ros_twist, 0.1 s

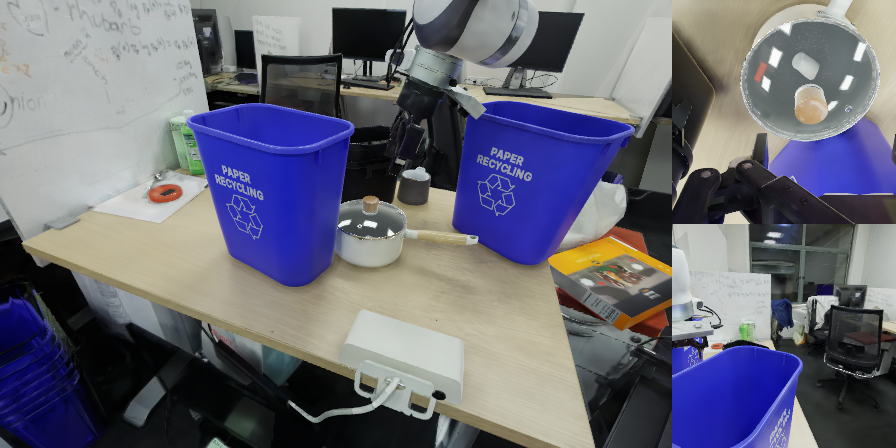R 683 19 216, 19 20 -96, -76 64 -2, 88. Camera 266 505 469, 65 -54 -54, -62 -78 3

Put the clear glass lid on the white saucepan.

twist: {linear: {x: -0.001, y: 0.004, z: 0.001}, angular: {x: 0.00, y: 0.00, z: 0.00}}
gripper: {position: 0.089}
